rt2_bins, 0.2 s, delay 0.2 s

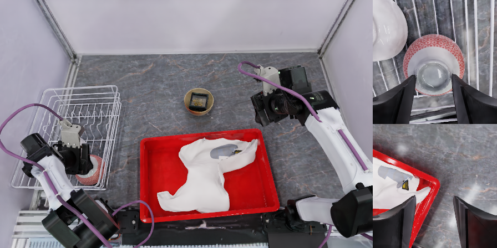R 299 -212 199, 52 30 -80, 50 -87 0, 56. L 181 396 86, 53 -16 -83, -17 -98 7, 49. Camera -152 15 957, 48 3 -87, 0 -100 -3

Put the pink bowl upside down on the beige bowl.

0 128 128 128 128 128 128 86 128 128 130 128 128 128 233
